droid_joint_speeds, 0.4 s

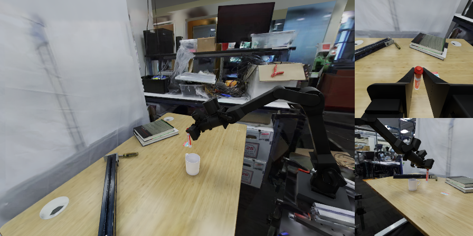R joints 9 114 76 8 0 -1, 558 86 178, 85 13 -50, 17 -99 2, 14. Camera 181 636 545, 58 -71 -40, -78 -62 -4

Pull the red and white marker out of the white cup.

[-0.53, 0.46, -0.04, 0.74, 0.00, 0.03, 0.91]
